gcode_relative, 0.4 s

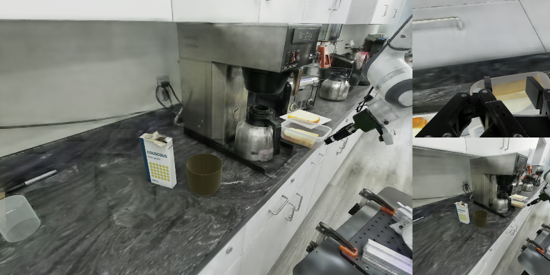R 388 -163 30, 57 29 -77, -25 95 17, 47. Camera 53 634 438, 75 -46 -48, -53 -85 -1

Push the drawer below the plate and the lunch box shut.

G91 G1 X20.2 Y3.0 Z-0.1 A0.1 B0.1 C0.1 S46.3
